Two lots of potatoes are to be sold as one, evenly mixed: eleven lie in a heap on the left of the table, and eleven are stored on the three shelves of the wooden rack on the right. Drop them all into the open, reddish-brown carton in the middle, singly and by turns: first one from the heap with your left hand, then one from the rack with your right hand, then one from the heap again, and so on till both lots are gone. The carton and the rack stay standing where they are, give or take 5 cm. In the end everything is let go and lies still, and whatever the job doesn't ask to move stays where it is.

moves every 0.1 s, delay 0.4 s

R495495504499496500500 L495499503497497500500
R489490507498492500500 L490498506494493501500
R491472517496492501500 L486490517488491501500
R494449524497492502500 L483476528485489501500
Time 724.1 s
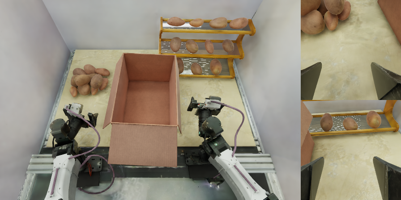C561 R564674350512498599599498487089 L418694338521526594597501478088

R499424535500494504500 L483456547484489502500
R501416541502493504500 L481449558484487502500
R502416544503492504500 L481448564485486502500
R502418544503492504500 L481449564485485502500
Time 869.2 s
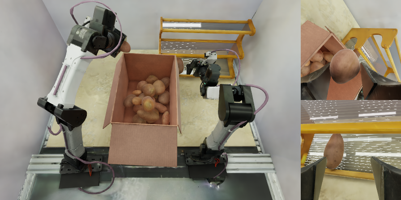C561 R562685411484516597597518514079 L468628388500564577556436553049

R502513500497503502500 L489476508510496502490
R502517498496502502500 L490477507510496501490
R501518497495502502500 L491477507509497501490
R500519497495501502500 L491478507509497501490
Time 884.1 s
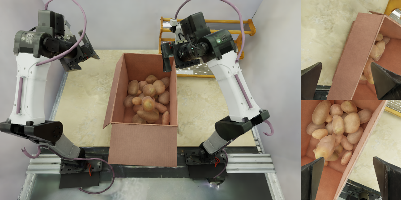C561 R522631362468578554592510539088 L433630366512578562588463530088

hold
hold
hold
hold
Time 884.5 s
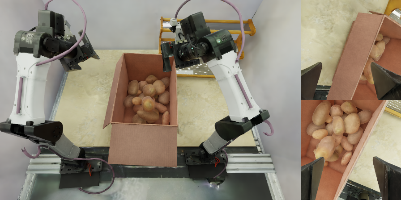C561 R522630363468577555592510539088 L433630366512578562588463530088

hold
hold
hold
hold
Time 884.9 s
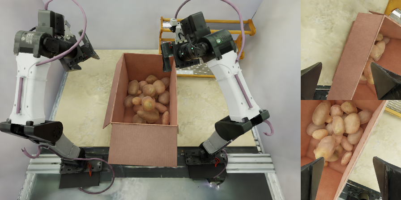C561 R522630363468577555592510539088 L433630366512578562588463530088

hold
hold
hold
hold
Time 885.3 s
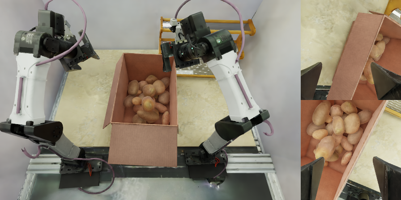C561 R522630363468577555592510539088 L433630366512578562588463530088

done
